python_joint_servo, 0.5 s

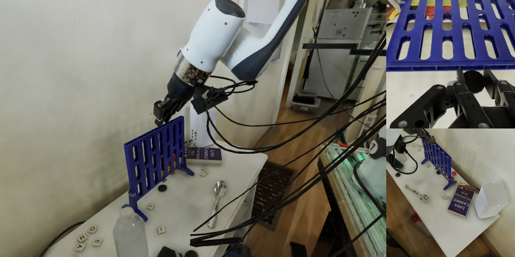R joints -20 16 24 -130 -85 166 94, 609 82 276, 55 -11 -83, 20 98 0, 31. Camera 326 569 503, 32 -85 -42, -93 -36 1
arm.servo_j([-0.347, 0.271, 0.420, -2.271, -1.480, 2.899, 1.642])
arm.gripper.move(0.031)

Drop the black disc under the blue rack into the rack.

arm.servo_j([-0.339, 0.314, 0.412, -2.245, -1.542, 2.890, 1.693])
arm.gripper.move(0.000)
